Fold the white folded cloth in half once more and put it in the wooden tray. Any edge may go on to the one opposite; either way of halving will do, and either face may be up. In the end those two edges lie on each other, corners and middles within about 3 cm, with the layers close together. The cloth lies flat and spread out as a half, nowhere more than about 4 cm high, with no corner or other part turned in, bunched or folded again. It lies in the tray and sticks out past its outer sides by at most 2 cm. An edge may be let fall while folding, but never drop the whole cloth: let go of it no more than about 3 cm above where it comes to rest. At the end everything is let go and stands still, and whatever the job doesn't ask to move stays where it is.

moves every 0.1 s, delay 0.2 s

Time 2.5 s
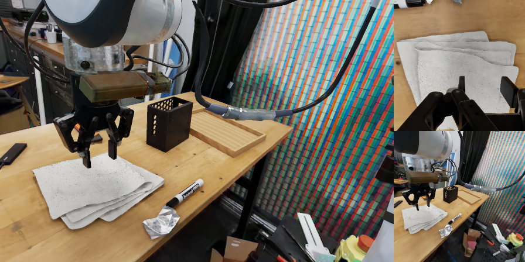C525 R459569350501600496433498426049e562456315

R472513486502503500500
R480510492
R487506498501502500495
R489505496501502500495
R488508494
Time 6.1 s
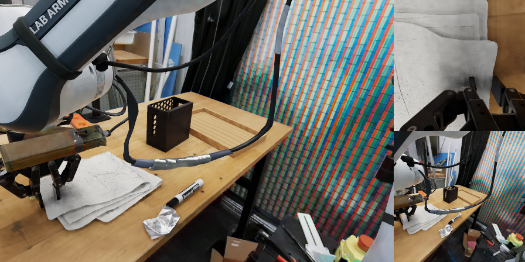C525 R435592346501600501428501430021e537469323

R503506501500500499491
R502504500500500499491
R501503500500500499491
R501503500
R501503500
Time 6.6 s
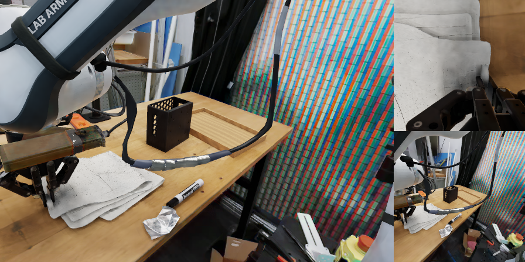C525 R435592346501600500428501430009e537470323

R501503500
R501502500
R501502500
R501502500
R501502500
R501502500
R501502500
R501502500
R501502500
R501502500
R502491501502500497491
R504479503504500495491
R505466505506500492491
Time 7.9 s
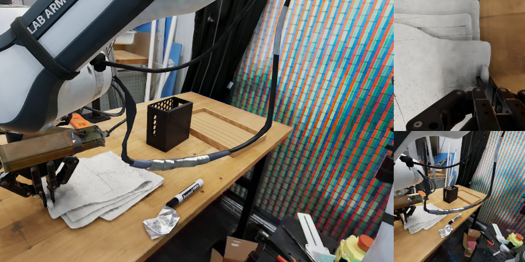C525 R436592347502600501428502430009e537469322

R506461507507500491491
R509462511509501488491
R512462514510501487491
R514462517510500487491
R514463518510500487491
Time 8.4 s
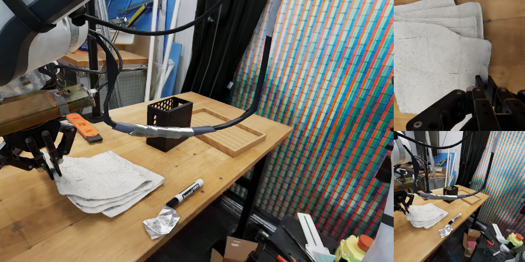C525 R441573351521597515431526433009e538468319

R515463520510500486491
R515461519510500486491
R517461521510500487491
R519462522510500487491
R518462521508500488491
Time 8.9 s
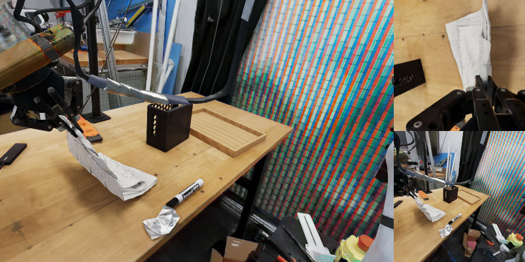C525 R450553362544584532441554440009e535470317

R516461520507500490491
R513459517504500495491
R511459512
R509458508
R508460507500501500491
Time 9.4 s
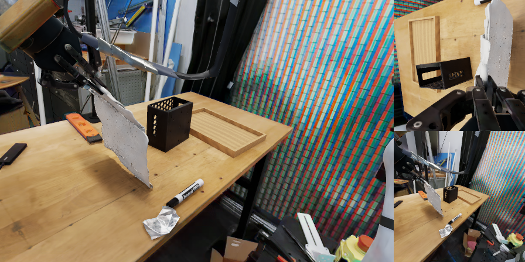C525 R458533372555574540449567447009e534471316

R505464506
R503466504
R501480501
R500494500
R499503500
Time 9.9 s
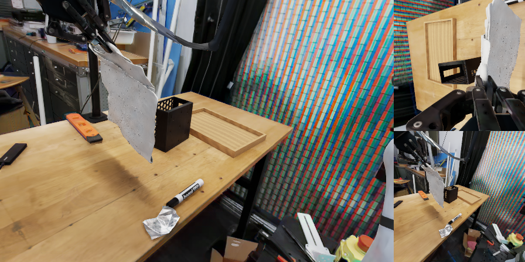C525 R461515374555574539448567447009e535470316

hold
R499498499
R500498500
hold
hold
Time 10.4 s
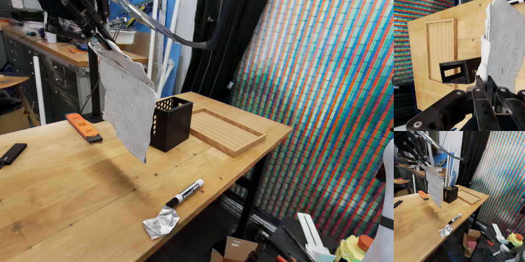C525 R461516374555574540448567447009e535470316

hold
hold
hold
hold
hold
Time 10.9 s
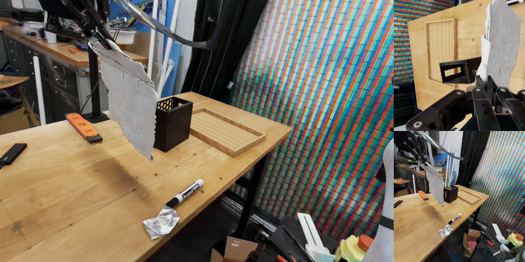C525 R461515375555574540448567447009e535470316

hold
hold
hold
hold
hold
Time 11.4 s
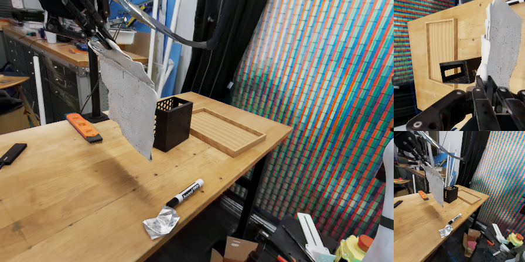C525 R461515375555574540448567447009e535470316

hold
hold
hold
hold
hold
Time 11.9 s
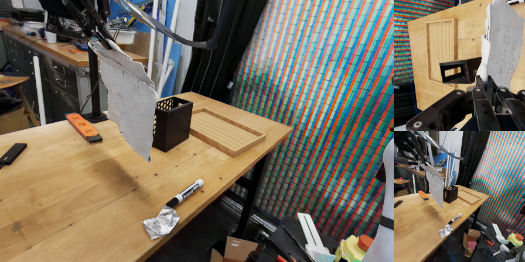C525 R461515375555574540448567447009e535470316

hold
R501488502499500499491
R503477504
R506465510
R509463514
R514470520
R517477523
R521489526
